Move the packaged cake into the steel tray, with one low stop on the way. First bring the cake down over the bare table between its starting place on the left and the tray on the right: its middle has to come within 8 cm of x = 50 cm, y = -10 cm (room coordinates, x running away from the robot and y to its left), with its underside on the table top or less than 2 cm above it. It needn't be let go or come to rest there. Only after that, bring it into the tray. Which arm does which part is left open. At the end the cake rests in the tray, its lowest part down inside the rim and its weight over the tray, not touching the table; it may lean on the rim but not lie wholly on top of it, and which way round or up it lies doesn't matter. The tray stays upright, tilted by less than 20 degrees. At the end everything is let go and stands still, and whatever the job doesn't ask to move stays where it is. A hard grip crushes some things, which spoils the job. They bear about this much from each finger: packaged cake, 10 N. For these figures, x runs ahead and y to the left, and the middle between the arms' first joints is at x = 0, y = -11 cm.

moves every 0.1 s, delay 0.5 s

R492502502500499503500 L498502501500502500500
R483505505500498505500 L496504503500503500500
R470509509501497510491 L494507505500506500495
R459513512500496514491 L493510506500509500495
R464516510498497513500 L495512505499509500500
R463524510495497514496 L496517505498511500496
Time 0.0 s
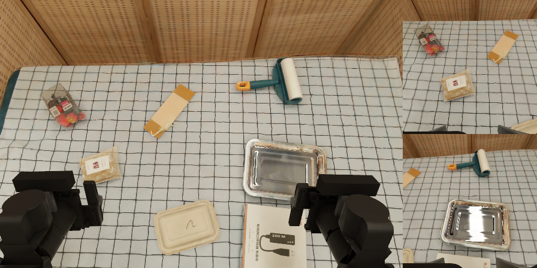C569 R559662272500566575600504497074 L434663274499568573600500501073

R461531511493497515491 L496522505497512500495
R456534511493496516500 L495527506496513500500
R453534511492495517494 L494532506494514499496
R452532511492495517491 L494535507494515499492
R454529512492496517500 L494534506494515499500
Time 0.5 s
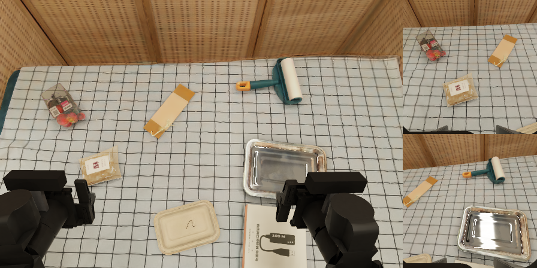C569 R547659276489561578599515503057 L430662276502565576600501496065

R453530511491496517495 L495533506495516499496
R453531510490496517491 L495533506495517499492
R454531509489495516500 L495533506496516499500
R454530509489495516495 L494532506496516499496
R453528509489495515492 L495531506497517499492
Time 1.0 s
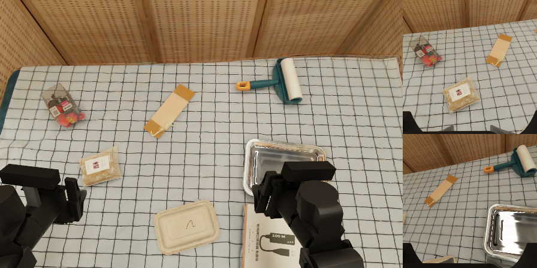C569 R530665282473561575594532509052 L426665279511564576599501485058

R454524510490495515500 L495530506496516498500
R453520511490495515496 L494529506497516498496
R453516514490496515492 L493526507498516498493
R455514513491496514500 L493521508499516498500
R454517512490496514496 L493520508499516499496
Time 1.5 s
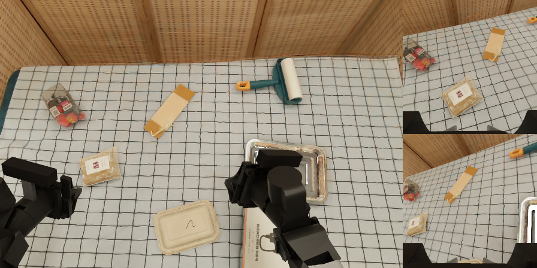C569 R514674286457561567587549510033 L421671282522565573595501470041

R454520510489495513493 L494521507499516498492
R457521510488495512500 L495524503497515498500
R457522509487495511496 L495527501496516497496
R457523508487495511493 L495528500495516497493
R460522507488496510500 L496527499495515496500
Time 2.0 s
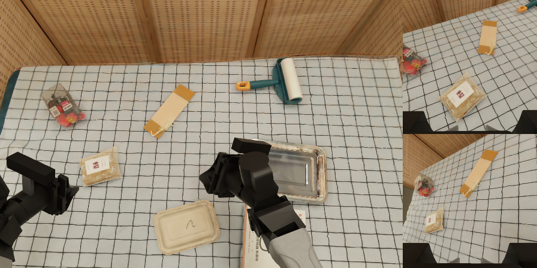C569 R498679290444559558577563510024 L417678285533565568590501456032

R459525506487495509496 L496528498495515496496
R458527506486495509494 L496530497495516496493
R463525506487496508500 L496528497495514496500
R463528504486496507500 L496531497495515495496
R462530503485496506495 L496532497494516495491
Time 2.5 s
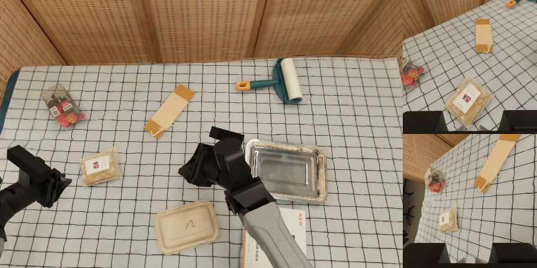C569 R482685296434557548568573507018 L412683290542564564582504442026

R467528503486496505500 L497529496494514495500
R467534500485496504500 L497533495494514495500
R467539498483496503500 L497535494494515494495
R474537496484497502500 L498531494495513494500
R477541494484497500500 L499532492495511494500
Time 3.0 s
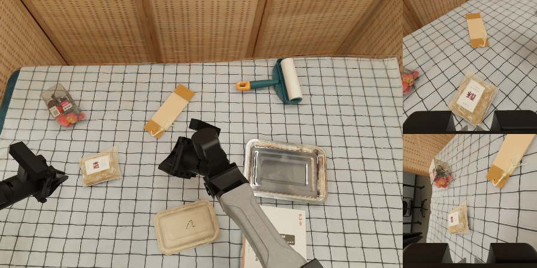C569 R467689301426554539560580504009 L407689294552565556571504430009

R481540491484497499500 L502530490494510494500
R481538495486498499500 L502528493495509495500
R486536492487498498500 L502525493495507495500
R489537490487498498494 L504524490495505494495
R492536490488499497494 L504522490495504494495
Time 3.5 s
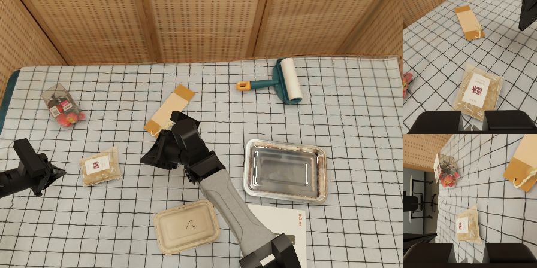C569 R455695305420551532554584501006 L402698296559565548560504420005

R493536491488499497500 L504521490495503494500
R494536491489499497500 L504521491494502494500
R494535491489499497500 L504520491494502494500
R494535490489499497500 L504520491494502494500
R494535490489499497500 L504520491495501494500
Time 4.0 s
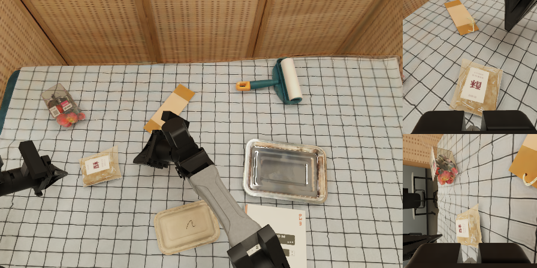C569 R448699306419550528552585499000 L401702297562565543554504416000

R495533489490499497500 L504519490495501494500
R497532489490499496500 L504518490495501494500
R499530489490499496500 L505518490494501494500
R500529490490500496500 L505518490494500494500
R501529489490500496500 L505517490494500494500
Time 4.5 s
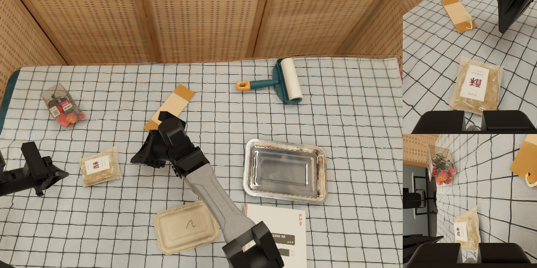C569 R446701307418550528552585498000 L401705297563565542552504415000

R501530489490500496500 L505516491494500494500
R501530489490499496500 L505516491494500494500
R501530489490499496500 L505516490494500494500
R501530489490499496500 L506516491494500494500
R501530489491499496500 L505516491494500494500
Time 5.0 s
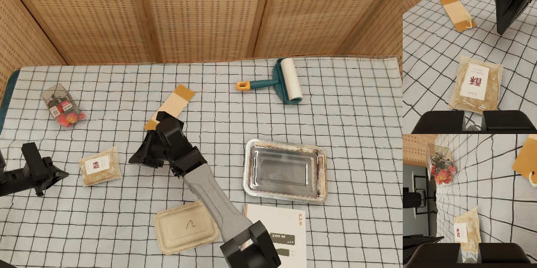C569 R445702307418550527552586498000 L401705297563565542552504414000

R501531489491499496500 L505516490494500494500
R501531489491499496500 L505516491494500494500
R501531489491499496500 L505516491494500494500
R501531489491499496500 L505516491494500494500
R501528489491500496500 L505515491494500494500
R501519492493500497500 L505515491494500494500
R501507495496500499500 L505513491495500495500
L504509492496500496500
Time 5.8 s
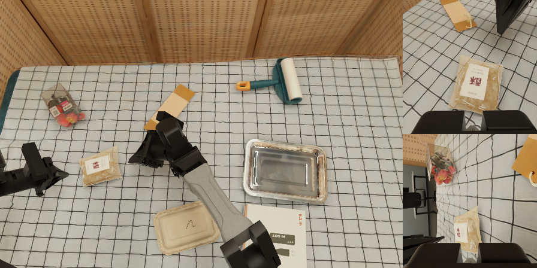C569 R445702307418551527552585497000 L401705297564565542552504414000

L504508493497500496500
L504508493497500496500
L504508493497500496500
L504508493496500496500
L504508492496500496500
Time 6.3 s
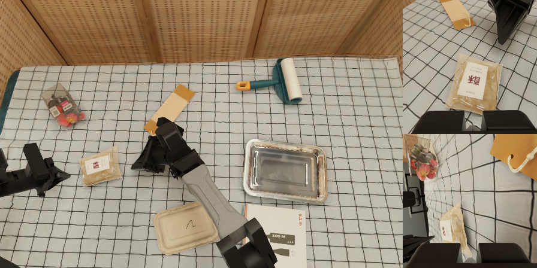C569 R445710304420556522555583491000 L401707297565565540552502414000

L503508493496500496500
L503508493497500497500
L503508494497500497500
L503508494497500497500
L503508494497500497500
L505510496497500497500
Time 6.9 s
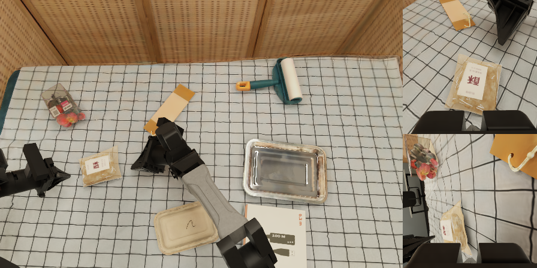C569 R445709304420555522555583491000 L401707296565564540552501414000

L506511498497501497500
L507512499497500497500
L508513501497500497500
L508513503498500498500
R500498501 L508513504
R499497501 L509513505
R499498501 L512514506498500498500
R499498501 L513515505497500498500
R500498501 L514514506497500498500
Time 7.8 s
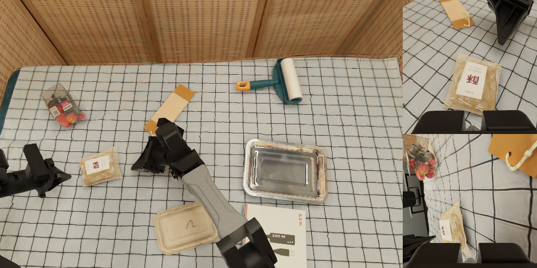C569 R445710304420556522555583490000 L401708296566564540552500415000

R500497501 L513514506497500497500
R500498501 L512513505497500498500
R499497501 L512512506497500498500
R499497501 L512509508
R499497501 L511508508
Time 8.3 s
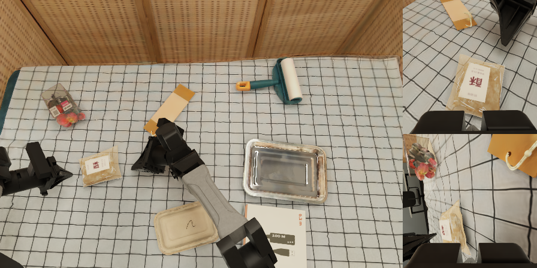C569 R445710304420556522555583490000 L402709298565564540552501415000

R500498501 L511508509
R500498501 L510507511
R500498501 L509506511
R499498501 L509506512
R499497500 L509506511
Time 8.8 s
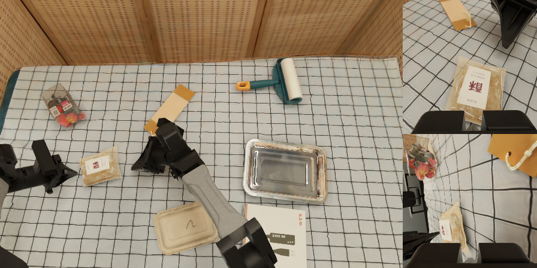C569 R445710304420556522555583490000 L405711300566564539552499414000

R499498500 L509507510
R500498501 L510507510
R500498501 L510507511
R500498501 L510507510
R499498500 L510508511
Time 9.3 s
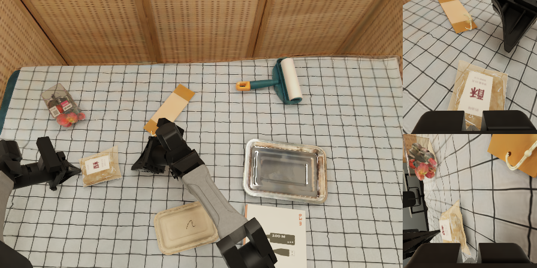C569 R445710304420556522555583490000 L407711302566564539552498414000

R499498500 L511508511
R499497501 L510508510
R500498501 L511509510
R500498501 L511509510
R500498501 L511509509
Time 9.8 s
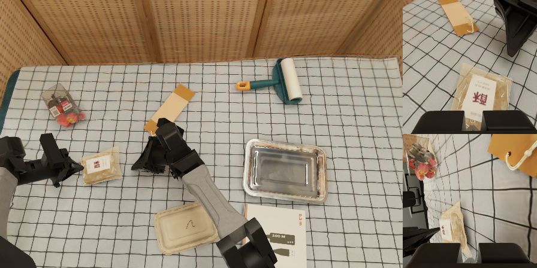C569 R445710304420556522555583490000 L409711304566564539552498415000

R499498501 L512509510
R499498500 L512510510
R499498500 L511510509
R500498501 L509510507
R500498501 L507510505
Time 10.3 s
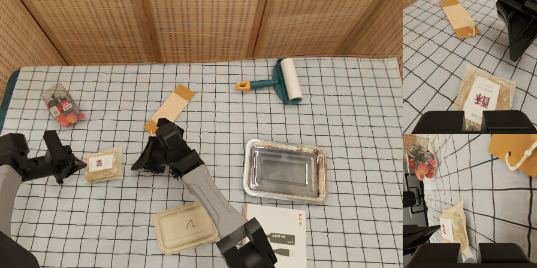C569 R445710304420556522555583490000 L411711306566564539552499415000

R500497501 L505510504
R499497500 L505510504
R499498501 L504509503
R499498501 L504508503
R500498501 L504508502
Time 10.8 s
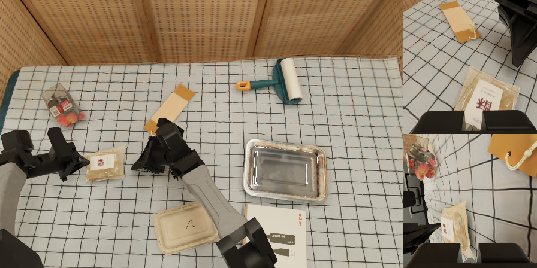C569 R445710304420556522555583490000 L413711308567563539552499415000

R499497501 L504508502
R500497501 L504508502
R499498501 L503508502
R499498501 L503508502
R499498500 L503508501
R499497501 L503507501
R500498501 L503507501
R500498501 L502507501
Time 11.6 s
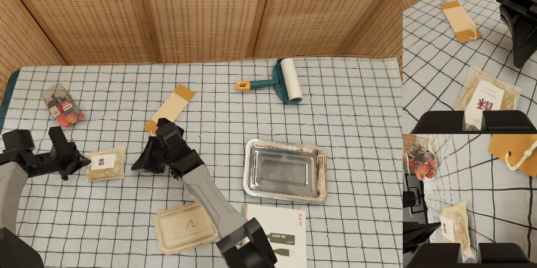C569 R445710304420556522555583490000 L413711309567563539552498415000

R500498501 L502507501
R499498500 L502507500
R499498500 L502507500
R499497501 L502507500
R500498501 L502507500
R500498501 L502507500
R500498501 L502507500
R499498501 L502506500
R499498501 L501506499
R499498501 L500500500500500500500
R500498501
R500498501
R499498501
R498499501501501500500 L494498498
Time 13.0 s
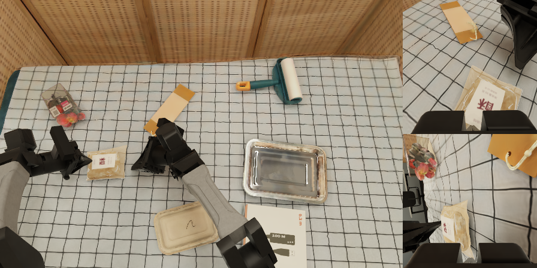C569 R445710304420556522555583490000 L414712309567563540552498415000

R497500502501502500500 L489495497
R496502504501505500500 L483495493499500501500
R494503506501506501500 L479496488
R494502506502506500500 L482496487
R492499508503507500500 L480499484
R491499509504507500500 L481502483
R492500508504507500500 L482504483497499499500
R493499508504506499500 L485504484497499499500
R494500508503506499500 L489507484496499499500
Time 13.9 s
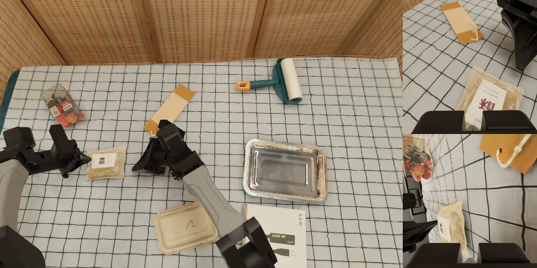C569 R445712304420556522554583486000 L413711310567563539551500414000

R494498509504506499500 L492508485497500499500
R494499509504507500500 L494508485497500499500
R494500509504507500500 L495509484497500499500
R495501507503506499500 L494509485497499499500
R495498507503505499500 L494507486497499499500
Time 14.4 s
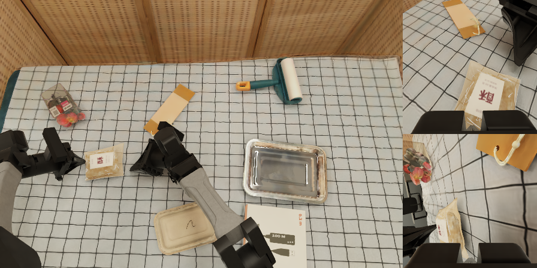C569 R443713304421556525554583484000 L408713309566564540552500414000

R496496507504504500500 L495505488
R496496507504503500500 L494502490
R497496506503503499500 L494501491
R497496506503503499500 L494501491
R497497505503503499500 L494501491
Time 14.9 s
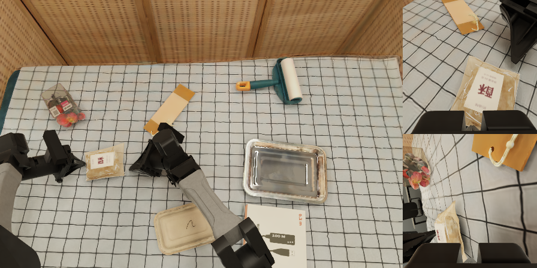C569 R442714305422556528553583482000 L408715307566564539551499414000

R497497505503503499500 L494501490
R497497505503503499500 L494501490
R497496505503503499500 L494500492
R497497505503502499500 L494498494
R497496504503502500500 L494497494
R498496504503502500500 L494497494
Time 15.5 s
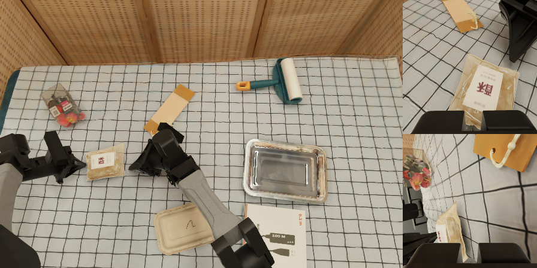C569 R442714305422556529553583482000 L408716306567564538551498414000

R498496504503502500500 L494497494
R498496504 L494498494
R498496503 L494497494
R498496503 L495497494
R498496503 L497498495
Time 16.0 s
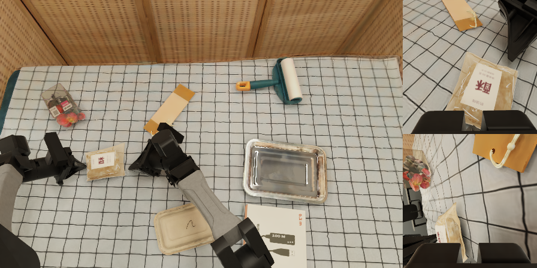C569 R442714306423556530553583482000 L408716306567564538552498414000

R498496503 L499498495
R498496503 L499497495
R498496503 L499498495
R499496502 L499498495
R499496502 L498497495
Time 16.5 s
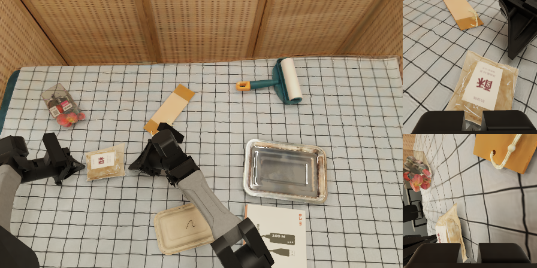C569 R442714306423556530553583483000 L407716306566564539552498415000

R500496501 L499497495
R500496501 L499497495
R500496501 L498498495
R500498502 L499497495
R500500502 L499497495
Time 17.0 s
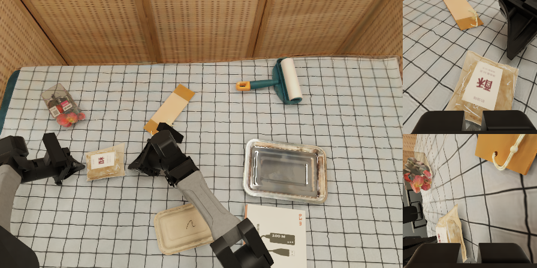C569 R442714306423556532553583483000 L407716306566564539552498415000

R500502502 L499497495
R500504502 L499497495
R500506502 L498497495
R500509501 L499498495
R501511501 L499497495
R501514500 L499497496
R501517500 L499496496
R502519499 L499496497
R502521499 L499496497
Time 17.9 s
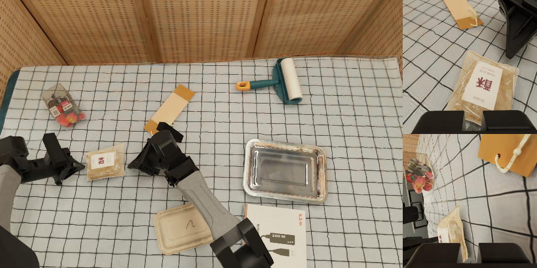C569 R441714307423555533552584484000 L407716306566564539552498415000

R502524498497500498500 L499496497
R502525498497500498500 L499496497
R502527498497500498500 L499496497
R502529498497500498500 L499496497
R503532498497500498500 L500496498
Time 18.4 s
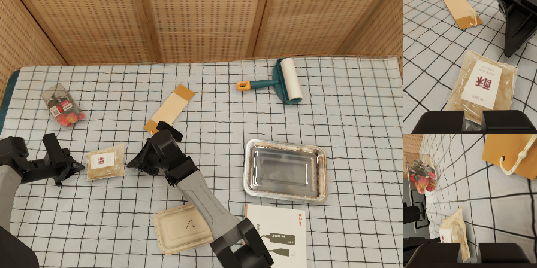C569 R441713307422553534552584486000 L407716305566564539552498414000

R503534497496500497500 L500496499
R503537496495500497500 L501496500
R504537496495500497500 L500496500
R503536496496500497500 L500496500
R503534497496500497500 L500496500
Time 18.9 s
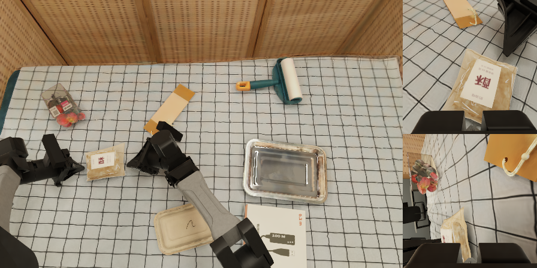C569 R441713308422552535551585487000 L407716305567564538552497415000

R503534497496500498500 L500496500
R503535497496500497500 L500496501
R503535497496500497500 L500495501
R503532496496500497500 L500495501
R504532496496500497500 L500495501
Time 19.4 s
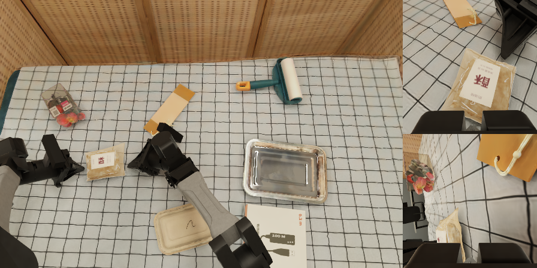C569 R441716308422552534551585486000 L407716304567564538552496415000

R504532496496500497500 L500495501
R504532496496500497500 L500495501
R504532496496500497500 L500495501
R504532495496500497500 L500496501
R504532495496500497500 L500496501
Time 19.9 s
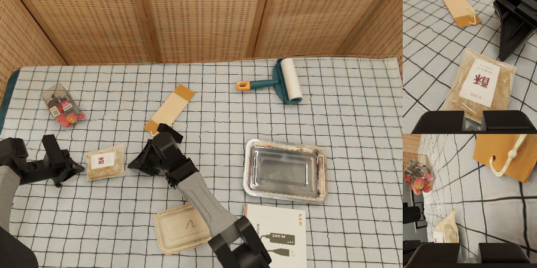C569 R441717308422552534551585486000 L407717304567564538552496415000

R504532495495500497500 L500496501
R500500500500500500500 L500496501
L500495502
L500495502
L499495502
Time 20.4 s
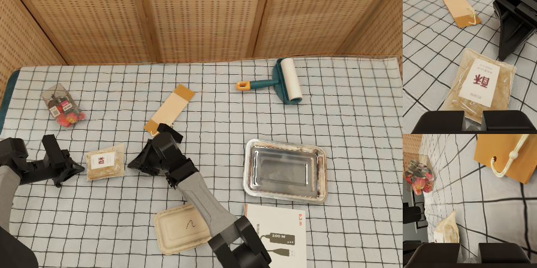C569 R440717308422551535550586487000 L407717304567564538552496415000

L499495502
L502494504
L505494505
L506494506
L507494507
L508495509
L510495509
L512495511
L513495512
L511495513503500501500
L510495514503500501500
L511495514503500501500
L511495515504500501500
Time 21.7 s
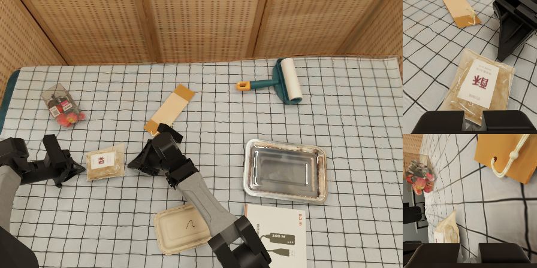C569 R440717308422551535550586487000 L408717304567564537552494415000

L512495515504500501500
L512496515504500501500
L511495514503500501500
L512495515503500501500
L512495515503500501500
